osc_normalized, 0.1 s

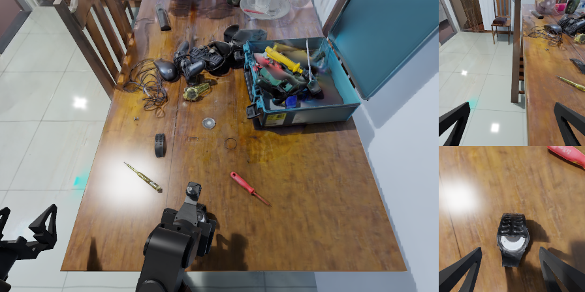R 530 -120 48, 42 -13 -90, -30 -95 0, 68. L 557 230 115, 94 1 -35, 2 -100 1, 99. Base. Camera 421 -180 611, 49 -2 -87, -5 -100 0

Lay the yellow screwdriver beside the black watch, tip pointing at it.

[-0.014, 0.053, 0.087, -0.006, -0.012, 0.104, -0.40, 0.000, 0.000, 0.000, 0.000, 0.000, 0.000, -0.99, 0.000, 0.000, 0.000]
